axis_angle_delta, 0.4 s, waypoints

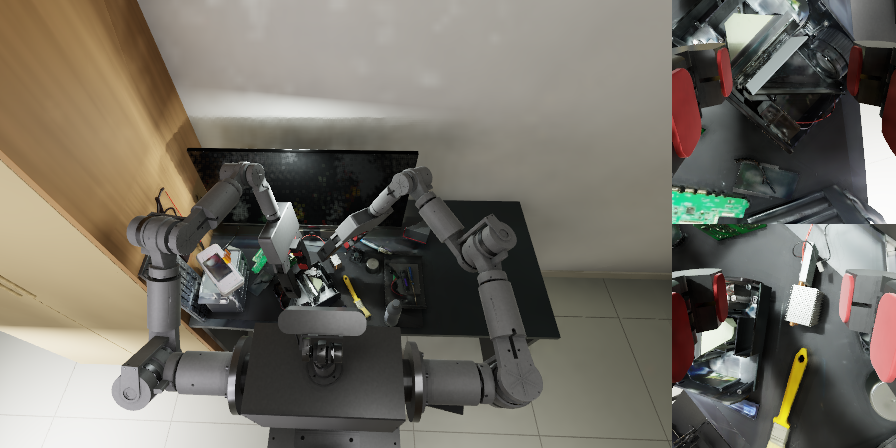R 514 10 117, 3 44 -90, 62 -71 -33, 106. L 380 127 135, -25 -20 -95, -95 24 20, 106. Camera -176 -44 1320, 56 4 -83, 4 -100 -2

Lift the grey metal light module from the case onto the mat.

done
